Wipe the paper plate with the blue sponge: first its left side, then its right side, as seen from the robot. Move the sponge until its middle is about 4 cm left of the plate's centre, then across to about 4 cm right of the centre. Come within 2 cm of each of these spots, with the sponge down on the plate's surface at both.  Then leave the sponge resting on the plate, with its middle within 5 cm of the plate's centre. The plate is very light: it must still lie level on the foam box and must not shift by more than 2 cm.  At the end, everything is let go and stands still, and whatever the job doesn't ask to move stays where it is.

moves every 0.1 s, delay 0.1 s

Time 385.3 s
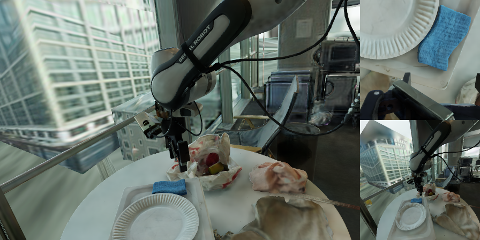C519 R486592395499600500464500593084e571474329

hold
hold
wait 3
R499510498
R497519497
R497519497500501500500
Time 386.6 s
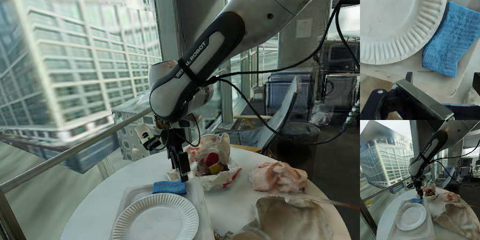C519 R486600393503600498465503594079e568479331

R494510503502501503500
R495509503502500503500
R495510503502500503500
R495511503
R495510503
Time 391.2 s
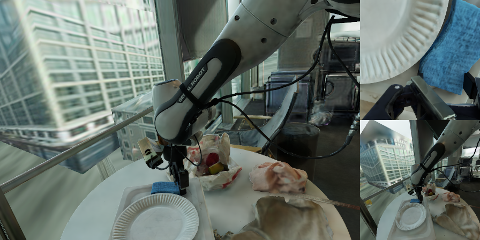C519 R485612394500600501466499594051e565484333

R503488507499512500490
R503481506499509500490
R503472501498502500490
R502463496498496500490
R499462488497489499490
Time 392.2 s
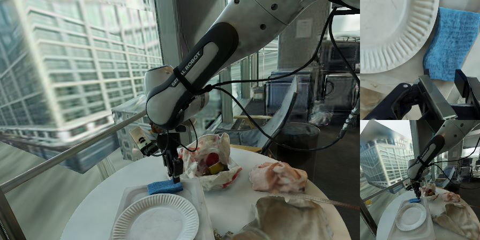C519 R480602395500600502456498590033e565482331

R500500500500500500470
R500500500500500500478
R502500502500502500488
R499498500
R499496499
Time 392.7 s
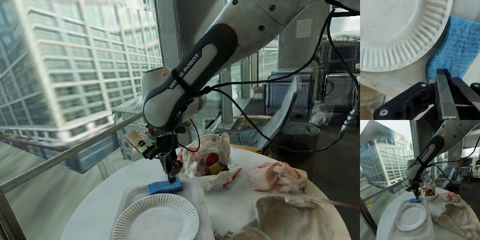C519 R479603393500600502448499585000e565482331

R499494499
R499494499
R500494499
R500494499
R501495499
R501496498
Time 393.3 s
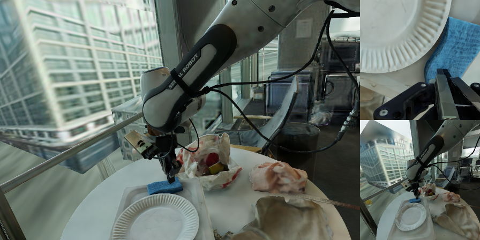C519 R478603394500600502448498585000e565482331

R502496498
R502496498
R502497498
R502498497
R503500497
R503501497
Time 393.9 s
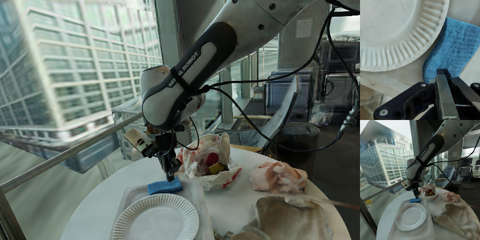C519 R478602394499600503447498585000e565482331

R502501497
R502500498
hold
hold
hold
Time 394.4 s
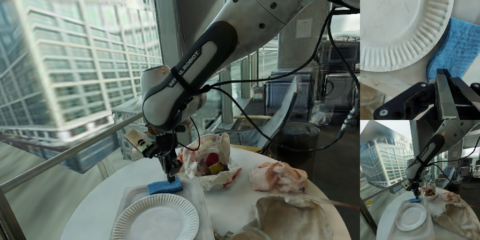C519 R479602393500600502447498585000e565481330

hold
hold
hold
R499503505499501500540
R500505508499502500540
R499507511499503500540
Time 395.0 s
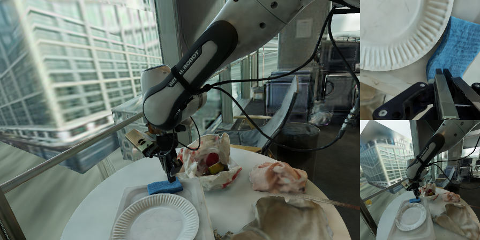C519 R479602393500600502447498585007e565481330

R498507511499503500540
R496510509499503500540
R494512508499502500540
R493515508499503500540
R492516508499503500533
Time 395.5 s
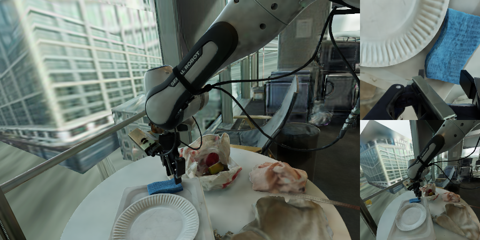C519 R481603395500600501449499586054e565482331

R492514508499503500524
R492511507499502500515
R492508506499502500505
R492507505
R492507505
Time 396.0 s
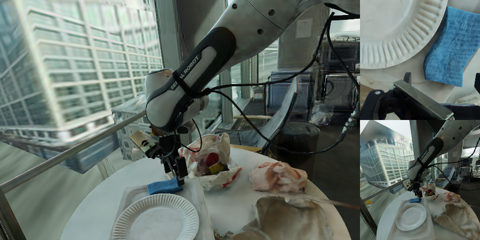C519 R481605396500600500450500587082e565484332

R493507505
R494506504
R495504502
R496501500
R497499499
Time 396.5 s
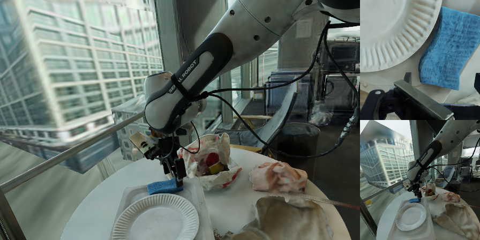C519 R480607397500600500451500587082e564486333

R498498498
R499498498
R501499498
R502499499
R502499499
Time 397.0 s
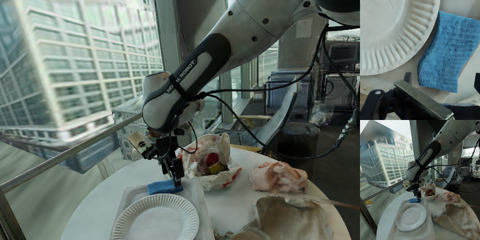C519 R478607397500600499451500587082e563487333

R502499500
R502499500
R502499500
R502499500
R502505500501502500500
R502509500501504500500
R501512500501504500500
R500513501501504500500
R499514502
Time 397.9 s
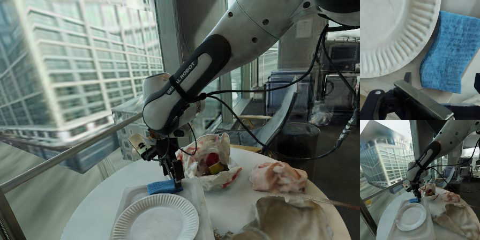C519 R479608396501600499454501589082e563487333

R499514504
R498514505
R497513506
R496510506503500502460
R495508507503500502460
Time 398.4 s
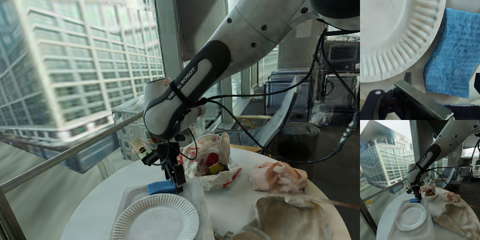C519 R480611395502600498456503590081e563488334

R495506507503500502460
R495505507503500502460
R495504507503500502460
R496504506503500502460
R497504505502500501460
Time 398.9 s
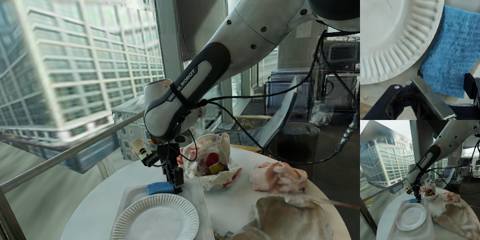C519 R479612396501600499456502590052e562489334

R498504503501500501460
R499503502
R499502502
R499502501
R500502501
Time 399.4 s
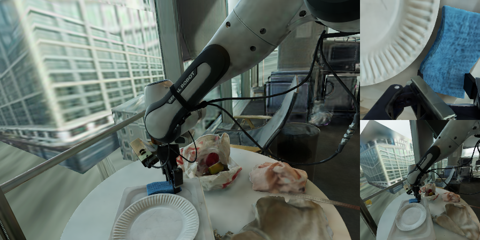C519 R479612397500600500456500590052e562489334

R500502500
R500502500
R500502500
R500502500
R500502500
R500502500
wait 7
R500499501
R500496503
R500489504
R500482505
R500473503
R501466500
R502469497
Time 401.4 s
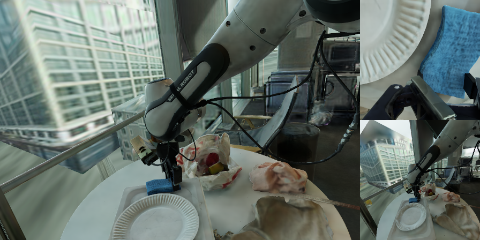C519 R478611399498600501457498590052e562489334

R505473494
R506478492498498497490
R508481491497498497490
R508483491497498497490
R507483491497498497490
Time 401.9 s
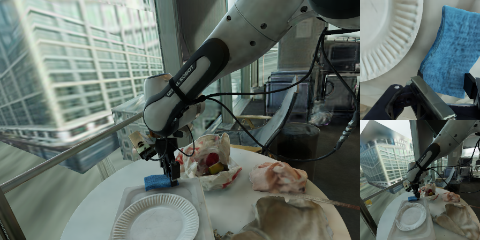C519 R477608400497600502457497590052e562488333

R506484492498498498490
R504488493
R503494494
R503500495
R502503497
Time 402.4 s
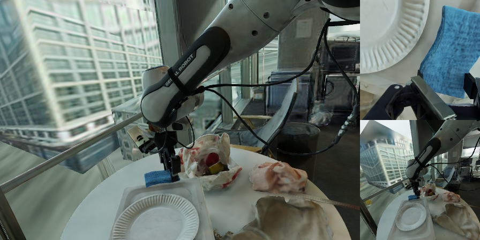C519 R479603398500600500456500590052e563485332

R501503499
R500502501
R499500502
R498500502
R498500502
R498500502
R498500502
R498500502
R498500502
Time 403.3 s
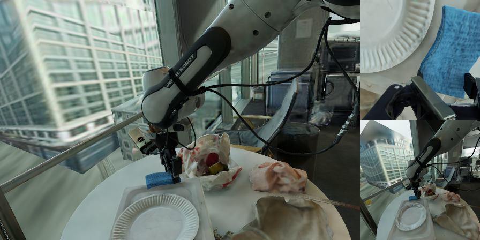C519 R479604397500600500456500590052e564485332

hold
hold
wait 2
R497496496500494500490
R495491492500489500490
R493490488500482499490
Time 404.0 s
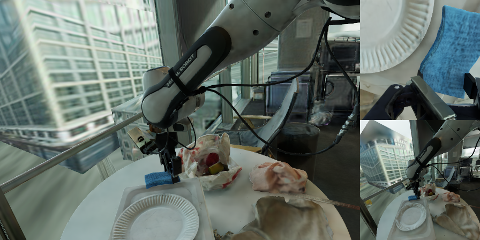C519 R478603397499600500454500589052e564485332

R493490485501478499490
R495492484501476498490
R497494483501475497490
R498496484501474497490
R499496484501474497490
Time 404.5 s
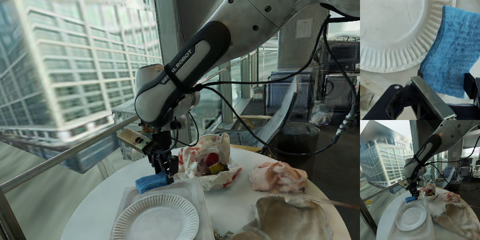C519 R472600391497600500429498571052e563484331

R500497484501473497490
R500497484501473497490
R500498484501474497490
R500498484501474497490
R500498485502474497490
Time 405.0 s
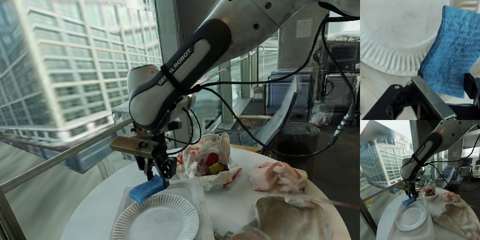C519 R469600384497600499410498543052e563483330

R500498485502474497490
R499499486502474497490
R499499486502473497490
R499500486502473497490
R499501486502474497490
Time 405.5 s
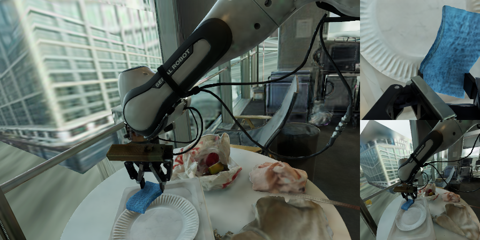C519 R466600378497600499401497515052e563483329

R499502487502474497490
R498502487502474497490
R498503488502474497490
R497504488501474497490
R497505488501474497490
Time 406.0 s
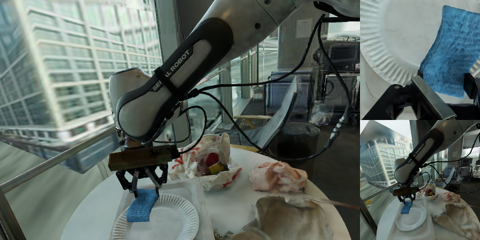C519 R463600372497600499402497482052e562482329

R496507489501474497490
R496508489502474497490
R495510489502474497490
R495511489501474497490
R494511489501474498490
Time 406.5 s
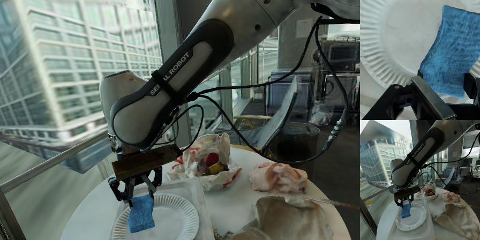C519 R459601365498600499415498448052e561483328

R494512490501474498490
R495513492502476498490
R497512496502482498490
R498512499502487498490
R498512501502491498490
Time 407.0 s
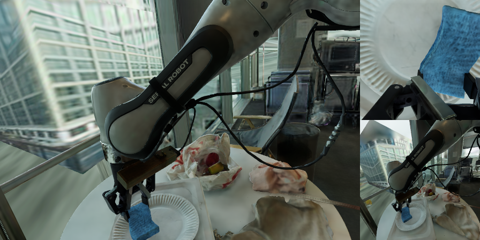C519 R457603360498600499431498428052e560484328

R497513501502492498490
R496514501502493498490
R495514501502493499490
R495512502502495499490
R495510504502497499490
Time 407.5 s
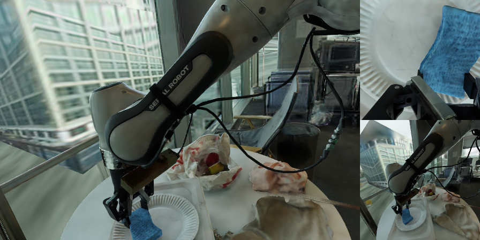C519 R457606358499600498438498422052e560486329

R495508506
R495506507
R495506507
R495506507
R495506506
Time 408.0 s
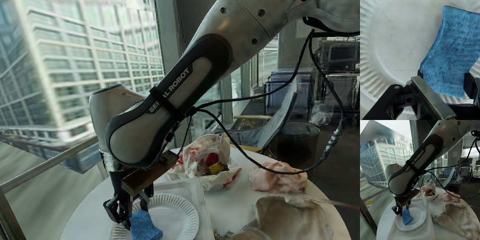C519 R457607358499600499440499420052e559487329

R496505505
R498503504
R501501503
R502499502
R503498501
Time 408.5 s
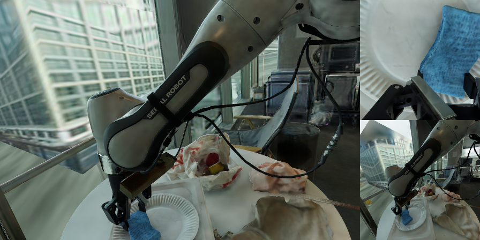C519 R455608359499600500440499420051e558489329

R503498500
R503498499
R503498499
R503498499
R502498499
R502498499
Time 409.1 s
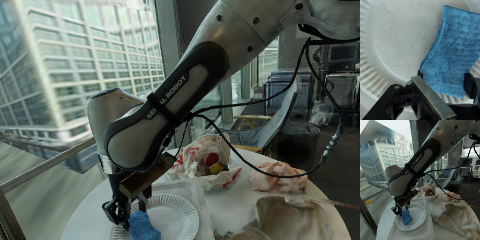C519 R456608359500600500440500420051e558489329

R502498499
R502498500
R502498500
R502502499
R502507498
R502509497
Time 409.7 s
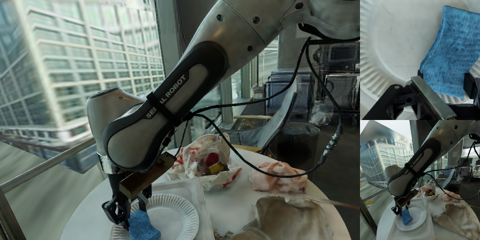C519 R456608359500600500439500420051e558489329

R502510497
R501509497500499501523
R500508498500499501523
R499507499500499501523
R498506499500499502516
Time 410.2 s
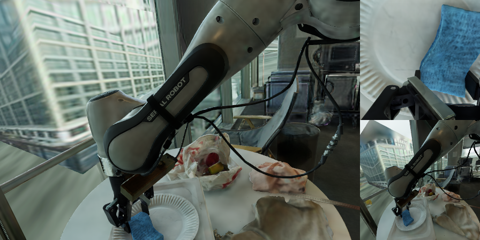C519 R457609359501600501440501420067e557489329

R498506499499499502507
R498506498
R498506499
R497505499
R498504500
